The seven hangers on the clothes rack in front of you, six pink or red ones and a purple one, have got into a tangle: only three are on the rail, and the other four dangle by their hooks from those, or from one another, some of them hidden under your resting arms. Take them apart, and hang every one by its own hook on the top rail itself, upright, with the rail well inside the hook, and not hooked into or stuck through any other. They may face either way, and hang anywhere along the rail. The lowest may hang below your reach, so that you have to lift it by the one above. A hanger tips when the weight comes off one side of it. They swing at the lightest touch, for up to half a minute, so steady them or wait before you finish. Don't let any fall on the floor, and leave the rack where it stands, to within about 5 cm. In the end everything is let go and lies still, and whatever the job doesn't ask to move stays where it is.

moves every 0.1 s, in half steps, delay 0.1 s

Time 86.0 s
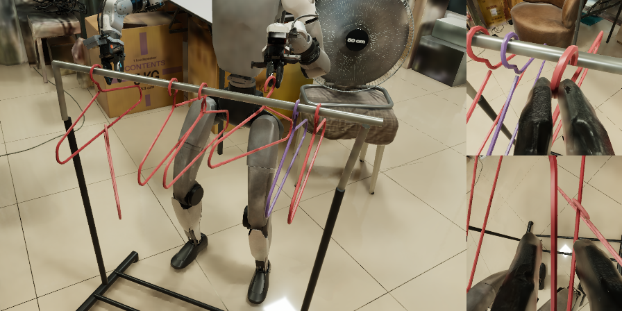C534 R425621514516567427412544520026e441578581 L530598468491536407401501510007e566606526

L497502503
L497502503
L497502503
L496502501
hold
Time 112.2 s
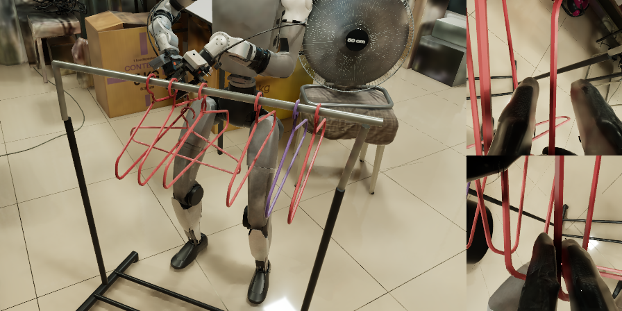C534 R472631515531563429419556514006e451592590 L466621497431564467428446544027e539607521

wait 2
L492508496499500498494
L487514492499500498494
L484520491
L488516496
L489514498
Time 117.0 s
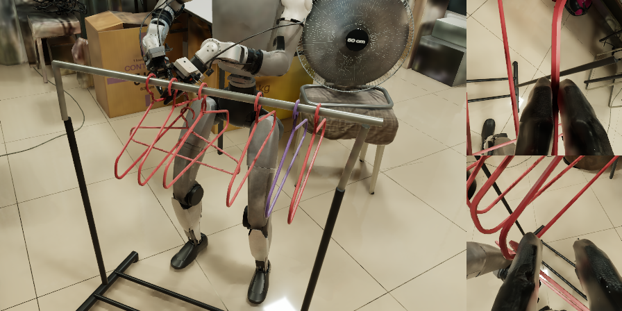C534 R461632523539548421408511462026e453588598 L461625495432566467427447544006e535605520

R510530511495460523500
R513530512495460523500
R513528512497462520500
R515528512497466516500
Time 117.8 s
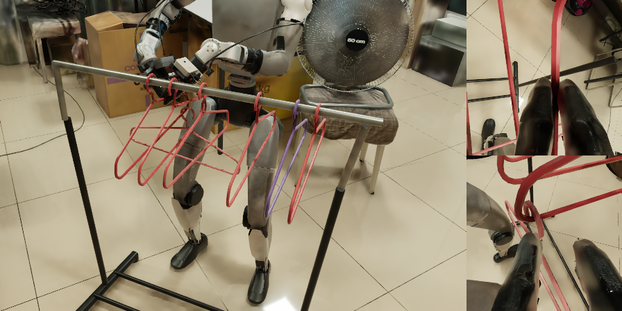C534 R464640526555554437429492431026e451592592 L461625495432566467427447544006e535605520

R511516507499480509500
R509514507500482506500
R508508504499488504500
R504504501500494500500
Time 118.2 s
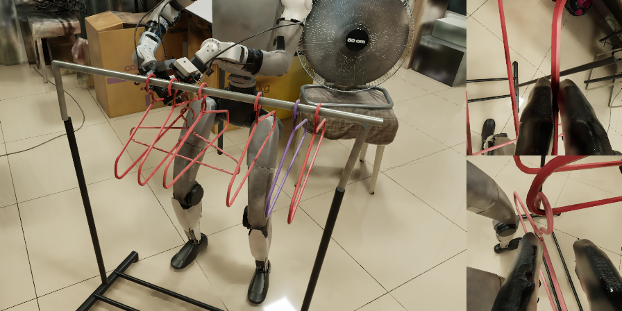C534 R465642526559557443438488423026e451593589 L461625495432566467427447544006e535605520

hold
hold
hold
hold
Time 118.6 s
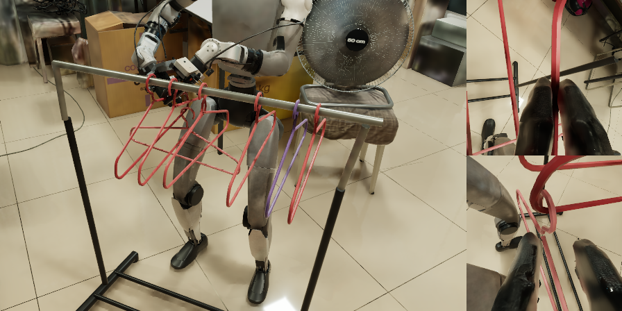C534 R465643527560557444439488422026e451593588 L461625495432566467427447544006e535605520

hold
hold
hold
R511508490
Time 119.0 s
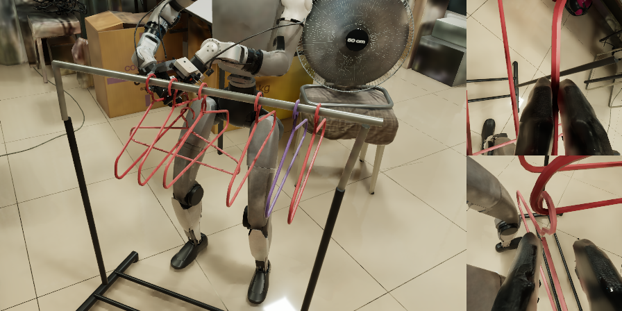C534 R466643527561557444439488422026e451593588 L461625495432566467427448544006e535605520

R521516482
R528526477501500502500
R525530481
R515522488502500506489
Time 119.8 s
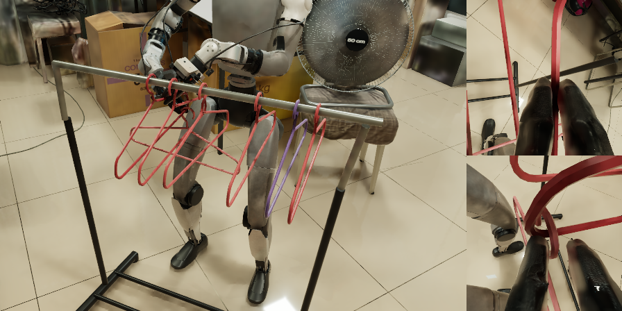C534 R471646522561556443439487422015e453596585 L461625495432566467427448544006e535605520

R499504503
hold
R501502502500500500485
R501500502500500500485
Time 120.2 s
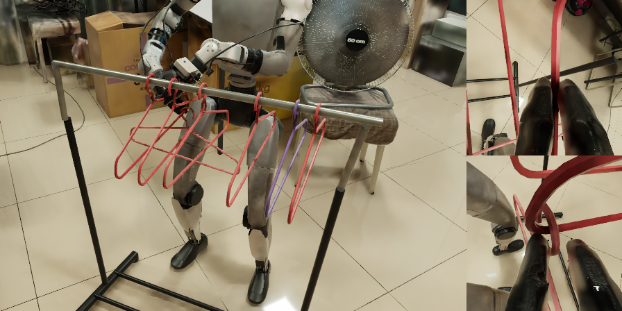C534 R471647522560557444439487422007e453596585 L461625495432566467427448544006e535605520

R501500502500500500494
R500500500500500500494
R500500500500500500494
R492492496
R485482493499500496494
R481476481498500494494
R481472471497502491494
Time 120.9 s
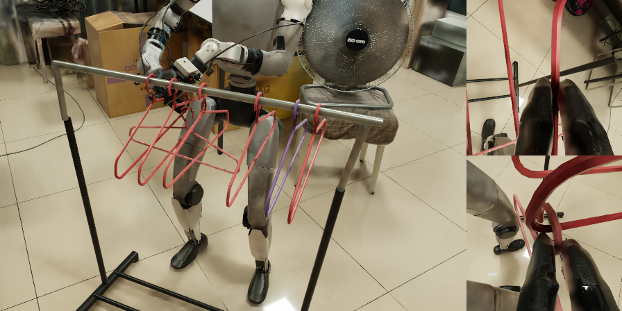C534 R470645521561556444439488421007e453596584 L461625495432566467427448544006e535605520

R484474465497502491494
R486474467496502489494
R484474467496502489494
R480474469496502489494
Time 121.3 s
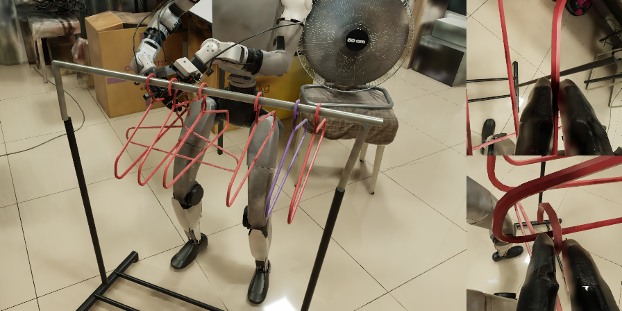C534 R467642516564552444439490421007e452596580 L461625495432566467427448544006e535605520

R478470474495502491494
R476468479495502493494
R473468490496502495494
R466470495
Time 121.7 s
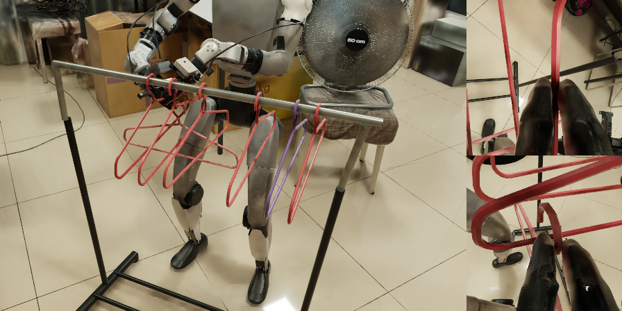C534 R465638514566549443439492421007e451596577 L461625495432566467427448544006e535605520

R466478501
R468484499
R472488499
R480490497
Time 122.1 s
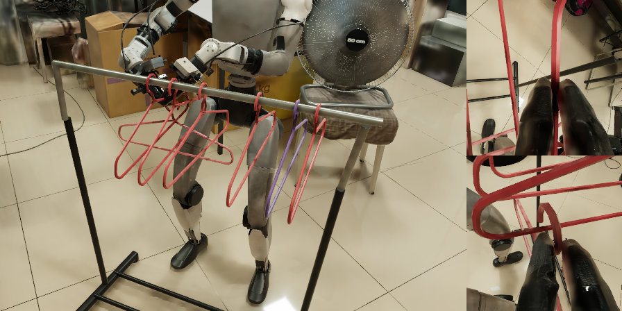C534 R460636515566549443438492422007e450594576 L461625495432566467427448544006e535605520

R484492497
R482494496
R480494497
R480494497
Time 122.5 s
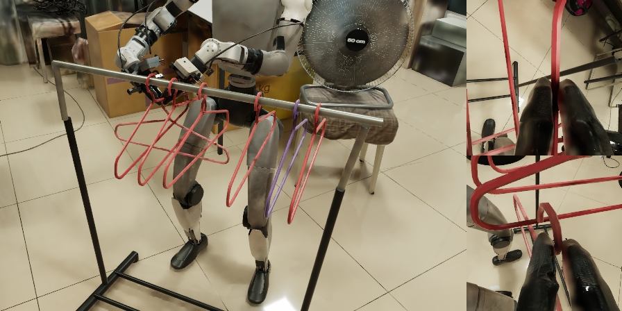C534 R457637516566549443438492422007e450594575 L461625495432566467427448544006e535605520

R484494497
R492492494
R495492493
R497490491
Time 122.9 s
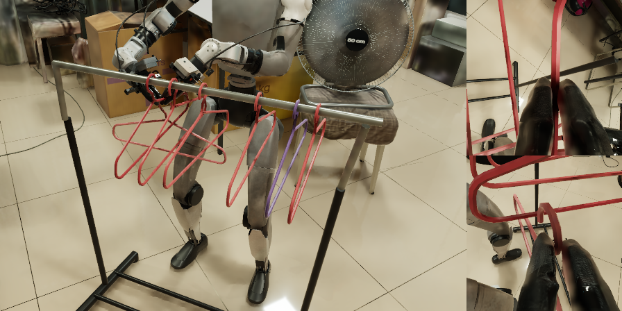C534 R456637516566549443438492422007e450594574 L461625495432566467427448544006e535605520

R497490491
R497490492
R498494494
R499496496
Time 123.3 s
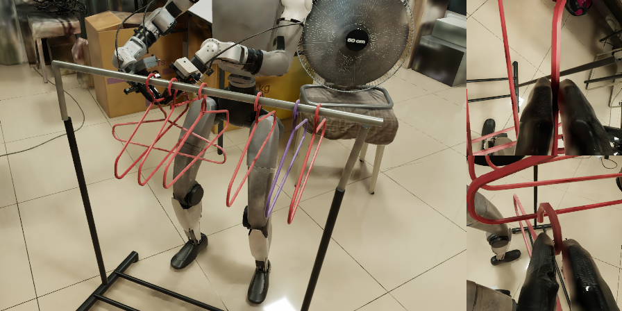C534 R455636516566548442438492422007e450594574 L461625495432566467427448544006e535605520

R499498496
R499498498
R500500500
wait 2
R495500498500508500494 L500500500500500500514
R489500493500516500494 L500498500500500500509
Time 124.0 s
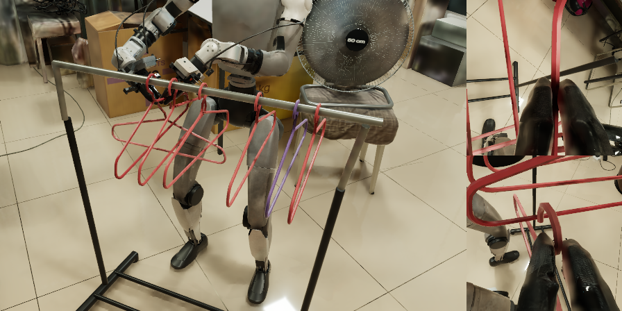C534 R455636515566547441437491423007e449594574 L462625495433566467427448544008e536605520

R481500488501528502494 L513484508500500500506
R473500484501536502494 L526468512
R469500483501540504494 L541448515
R467498480499542504494 L549438512
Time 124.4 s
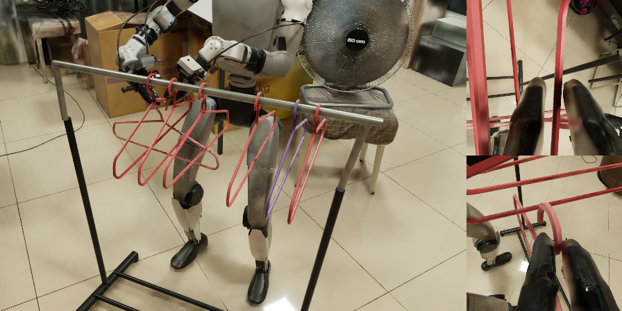C534 R452636513553548430424491436007e450594579 L466623496434567466425450544015e538606520

R476498487501530504494 L534452507
R480496490501526502494 L539454501500500506512
R476496492501528502494 L549454495498498507512
R476496492501530502494 L555450493498498507507
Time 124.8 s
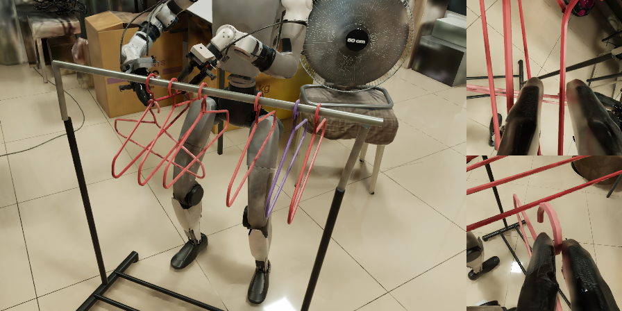C534 R448636511539549422414490450007e450593583 L475615496434566464425450544026e544607520

R474492492501532502494 L559462488491496512500
R472490493501534502494 L568476482484490516500
R475492494501530502494 L563484480481490517500e561518540
R475488494499530503494 L560478477475488519500e558514545
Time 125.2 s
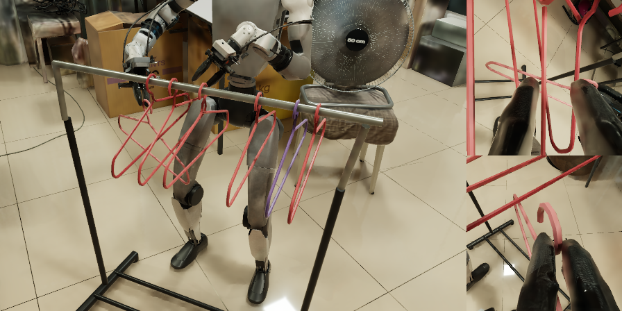C534 R444635510524550417406490467007e451593586 L487612494432560459427447543026e554608523

R473486497499532504494 L566478470473486520500
R478486497501530502494 L564480471476486517500
R476482498501532502494 L563476469474486518500
R474478499501538502494 L568478470473486520500
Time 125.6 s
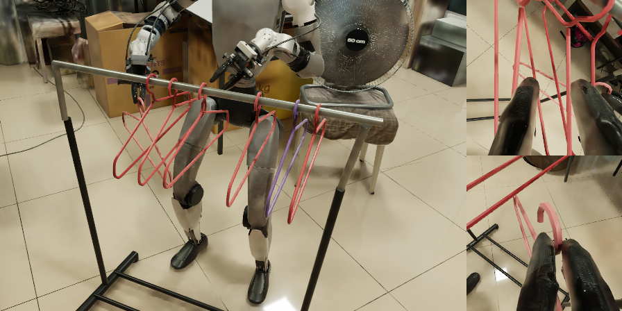C534 R441633509508550414402489485007e451593589 L498611491430548447429445544026e565609533

R479482501501528502494 L555484474479488514500
R479476501499530503494 L543480477481490511500
R477472500499536503494 L535480479482492510500
R477460502498544501494 L528490488487494507500
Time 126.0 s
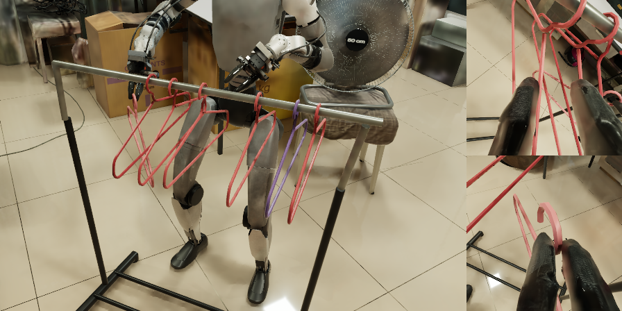C534 R437629508490550414401488505007e452593590 L506610488431538439430445545026e572608540

R482452502497546499494 L514488491491496505500
R483444506497546499494 L504490494
R486440507498544501494 L503494497
R487432507501544502494 L504496499
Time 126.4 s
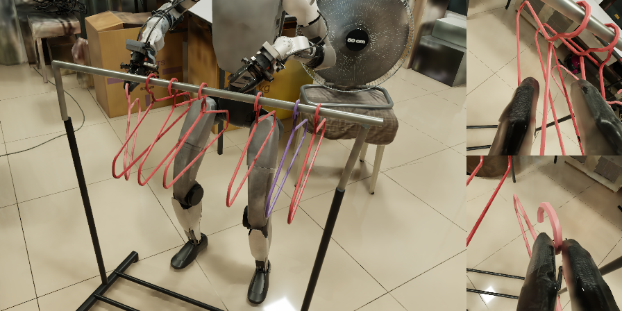C534 R435620508468549419406490532007e453595589 L508609486431535437430445546026e574607542

R489426504501544502494 L504496499
R490430501503538501494
R490440501503530501494
R489452500503524503494
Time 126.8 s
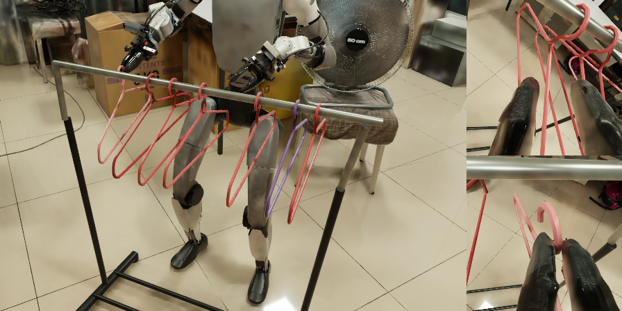C534 R433607507450548428415490552007e453597581 L508609486431534436430445546026e574607542

R494464500503518501494
R494480502503512501494 Le508494493
R494486500503510501494 Le507494491
R493486498501510502494
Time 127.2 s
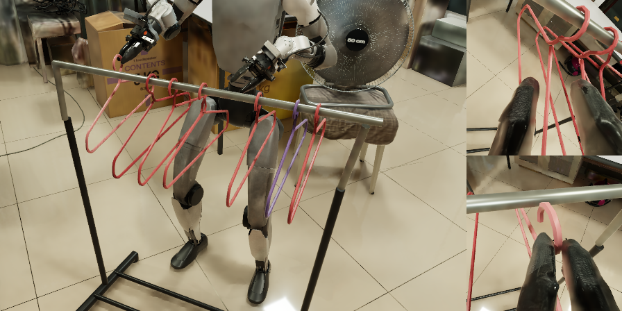C534 R433602506444548432419490558007e453598575 L509608486431534436430445546026e574607542

R494484496501508502494 L498502501
R495486498501508502494 L500502500
R495486498501508502494
R494486496501508502494
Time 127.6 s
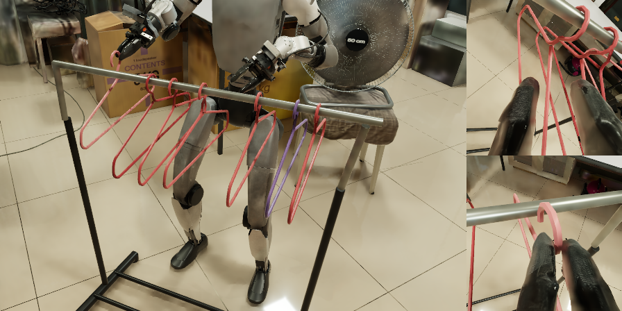C534 R432599505441547434422489562007e452597571 L509608486431534436430445546026e575606542

R494486496501506502494
R497492499
hold
hold
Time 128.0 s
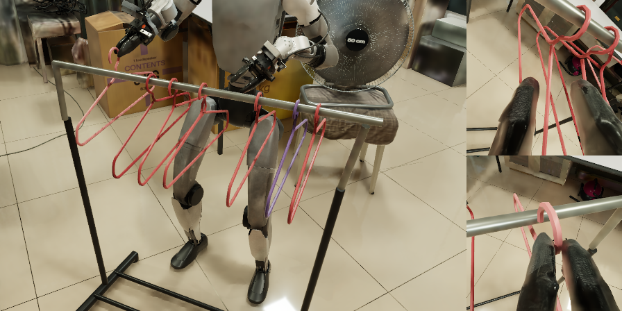C534 R432597505440547436424489564007e452596569 L509609486432534436430445546026e575606542

hold
hold
R492498490
R491498480
R487502475501502502494
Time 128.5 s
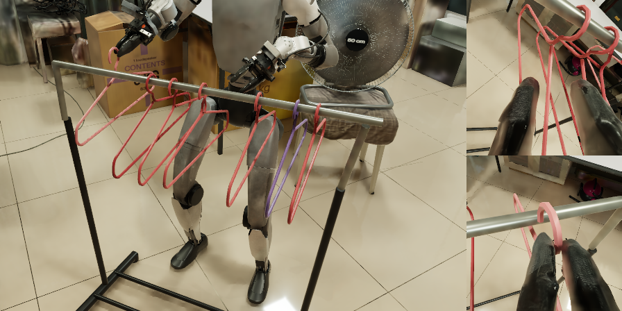C534 R431597503439547436424489564007e452596568 L509609486431534436430445546026e575606542

R490506478
R489508481
R492508484
R493510486
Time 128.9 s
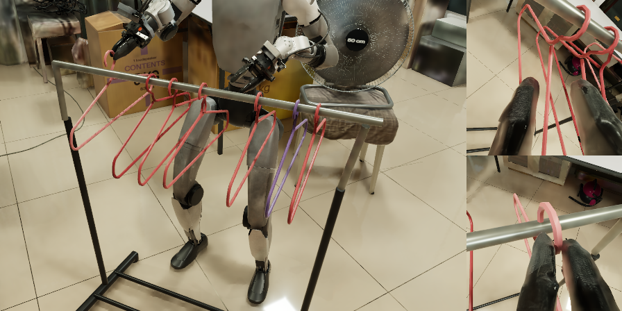C534 R430598500439548437424488564007e452595566 L509609486431534436430445546026e575606542

R493510486
R493510486
R493510487
R493510487
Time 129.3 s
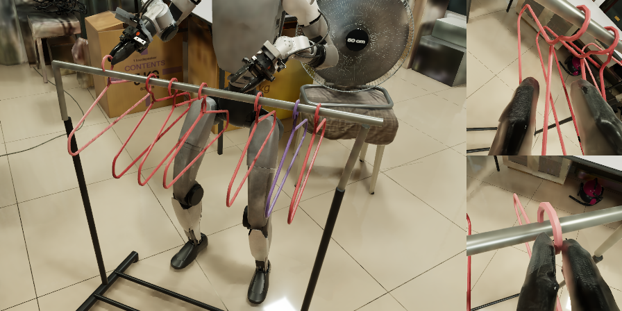C534 R429600498439548437424488564007e452596565 L509609486431534436430445546026e575606542

R493512487
R495516491
R498514494
R499514496
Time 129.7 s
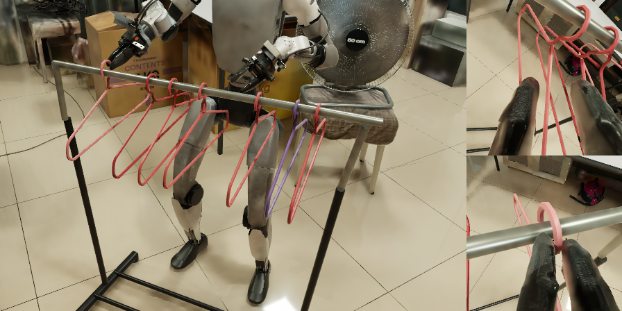C534 R429603496439548437424488564007e452596565 L509609486431534436430445546026e575606542

R497516499
R497516499
R497510499
hold
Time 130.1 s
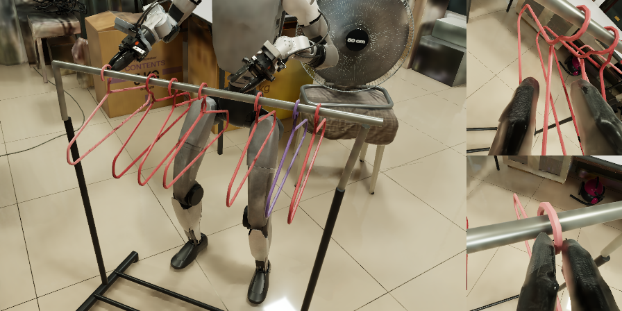C534 R429606496439548437424488564007e453597566 L509609486431534436430445546026e575606542

hold
hold
hold
hold
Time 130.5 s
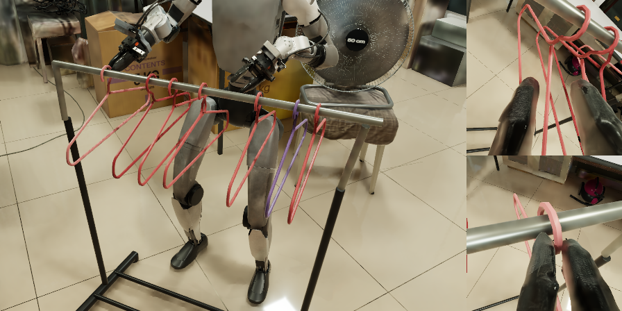C534 R429606496439547437424488564007e453597566 L509609486431534436430445546026e575606542

hold
hold
hold
R500500500500502500514
R500500500500502500508
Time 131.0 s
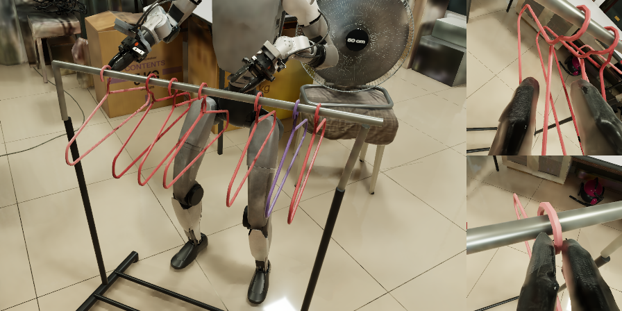C534 R428606496439547437424488564008e453597566 L509609486431534436430445546026e575606542

hold
hold
hold
hold
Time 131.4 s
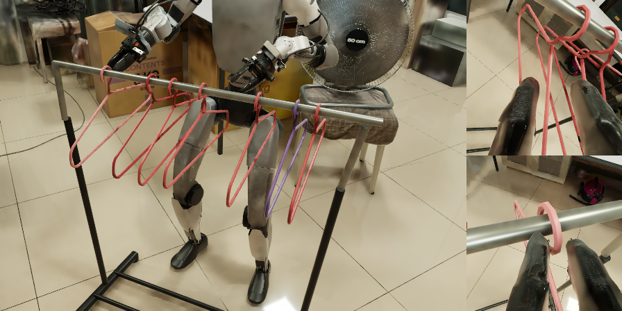C534 R428606496438547437425489565015e453597566 L509609486431534436430445546026e575606542

R514490514496492501500
R525482527491486499500
R532480537487478498500
R533480533486474496500
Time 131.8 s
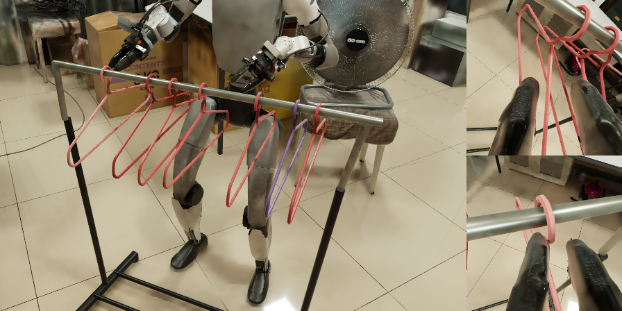C534 R431605500442545432421490561015e453597572 L509609486431534436430445546026e575606542

R526482527486478496500
R522482520485480495512
R517488517486484496512
R512488517489486498507
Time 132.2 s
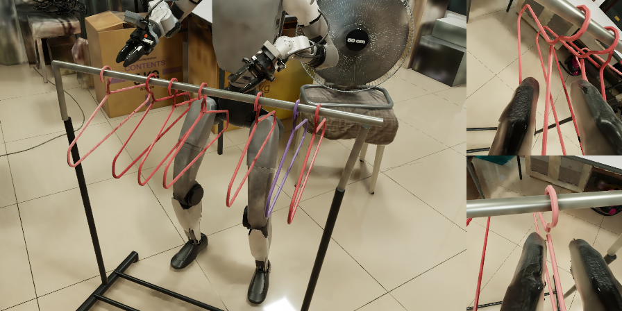C534 R435603505452542423414496551025e453597581 L509609486431534436430445546026e575606542

R509488514489488500500
R507490513492490501500
R505492513494492500500
R505492515494492500500
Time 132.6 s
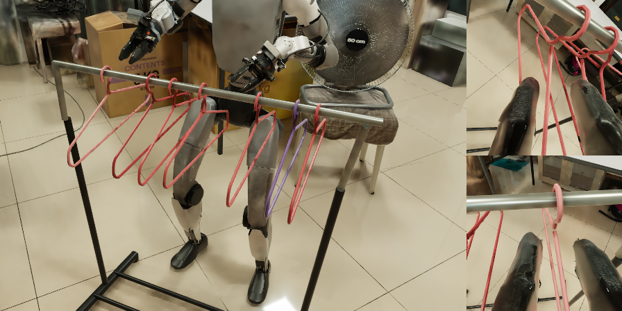C534 R436602507457538418411499546026e454596586 L509609486431534436430445546026e575606542

R505492515494492500500
R501494510496496499500
R499494504
hold
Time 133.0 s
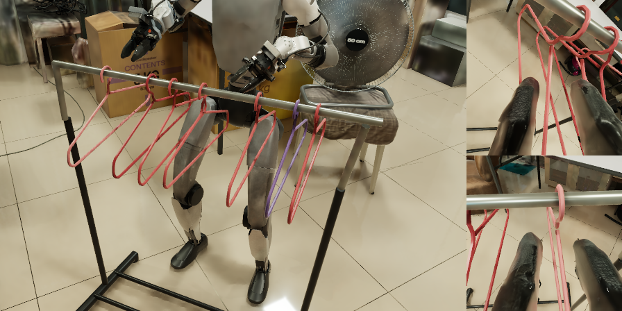C534 R437601509460536416410501543026e454595590 L509609486431534436430445546026e575606542

hold
hold
hold
hold
hold
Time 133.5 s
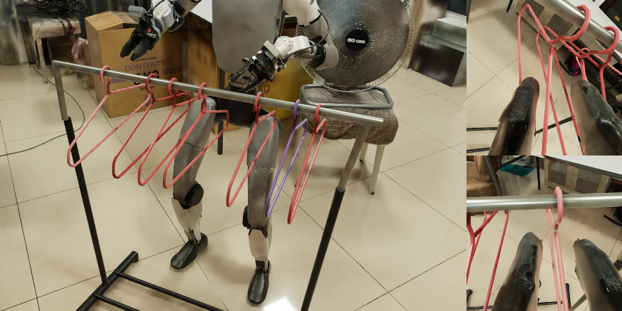C534 R437601509460536416410500543026e454595590 L509609486431534436430445546026e575606542

hold
hold
hold
hold
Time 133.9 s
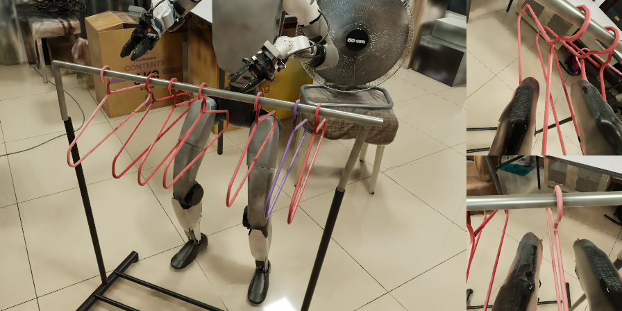C534 R437601509460536416410501543026e454595590 L509609486431534436430445546026e575606542

hold
hold
hold
hold
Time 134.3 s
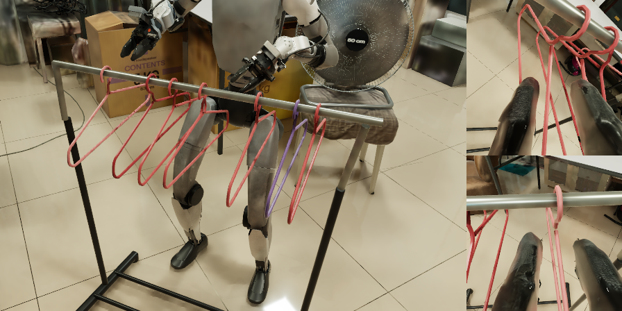C534 R437601509460536416410501543026e454595590 L509609486431534436430445546026e575606542

hold
hold
hold
hold
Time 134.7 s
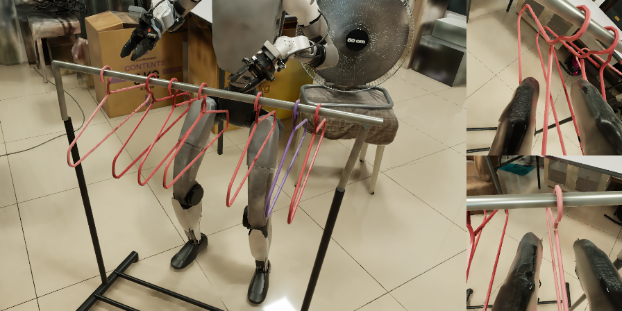C534 R437601509460536416410501543026e454595590 L509609486431534436430445546026e575606542

hold
hold
hold
hold
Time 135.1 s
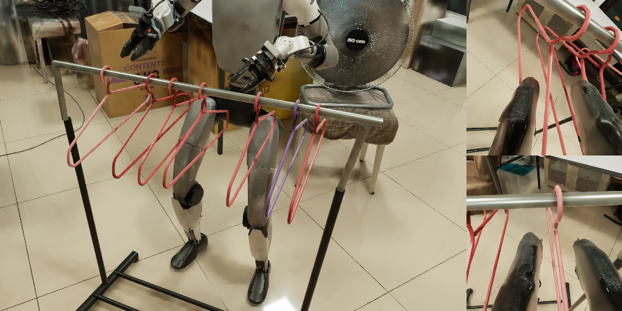C534 R437601509460536416410501543026e454595590 L509609486431534436430445546026e575606542

done
